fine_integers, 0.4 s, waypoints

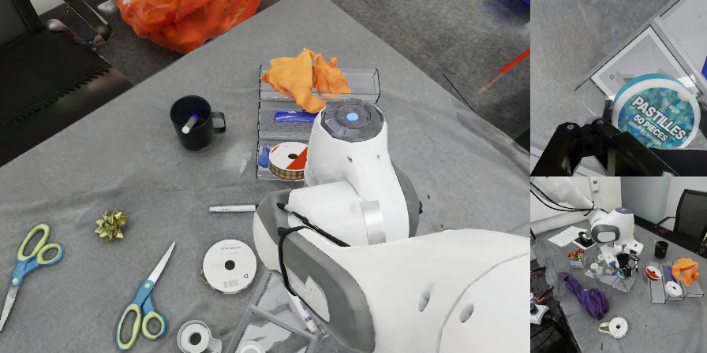R 554 -307 81, -3 -1 -100, 30 95 -2, 77. Camera 425 -63 804, 35 -29 -89, -64 -77 0
55428,-30719,8103,-4724,-30722,217,7737

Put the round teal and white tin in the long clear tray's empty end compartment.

54975,-30836,8914,-4553,-31035,-28,3745
